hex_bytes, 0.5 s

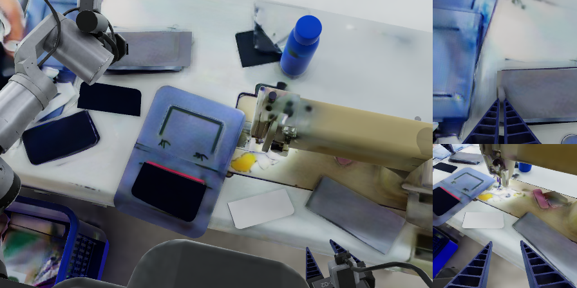R 195 1023 28, -25 56 79, 95 0 30, 45. L -240 1096 456, 0 91 42, 100 -1 1, 8. Camera 1134, 0 98 22, 100 0 0

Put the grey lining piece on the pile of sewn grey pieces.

80080080080080080091B7E57F481B8087FF81AFFF
